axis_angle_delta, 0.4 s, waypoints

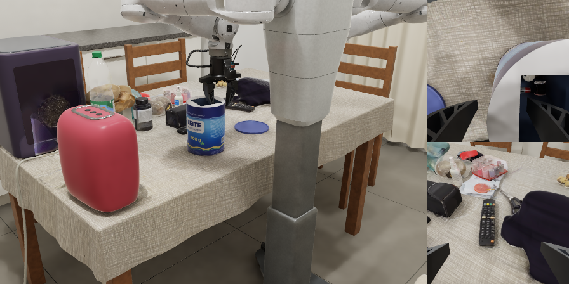R 362 -406 208, 75 33 -58, 40 -92 -1, 89. L 285 23 152, 0 0 -100, 24 97 0, 60. Camera -684 958 577, 67 -63 -39, -68 -73 0

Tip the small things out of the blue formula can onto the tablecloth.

left position: 0.0 0.0 -2.6; rotation: -0.61 0.79 -0.02 0.2; gripper: 2.0
